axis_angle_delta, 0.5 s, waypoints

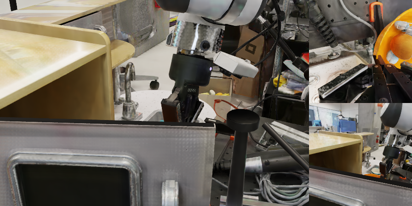R 347 91 251, 2 39 -92, 3 92 39, 3. Camera 90 635 626, 43 -79 -44, -88 -48 0

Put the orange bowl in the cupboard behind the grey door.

position: 2.1 11.2 0.6; rotation: 0.01 0.02 -1.00 32.9; gripper: 0.0
